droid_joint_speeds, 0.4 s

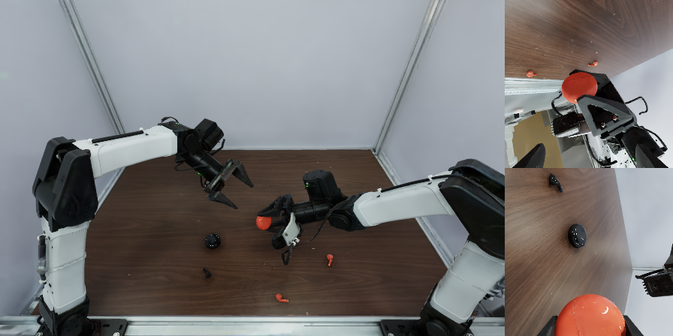R joints 43 97 46 19 -35 -95, 250 -35 110, 12 89 -44, 30 39 87, 49. L joints -36 116 101 -56 52 -90, 284 31 181, -30 -75 -59, 77 -55 32, 74. Camera -173 -3 655, 77 1 -64, 0 -100 -1

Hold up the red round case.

[-0.02, 0.15, 0.10, 0.24, -0.11, -0.06, 0.60, -0.01, -0.01, 0.00, 0.02, -0.03, -0.04, 0.22]
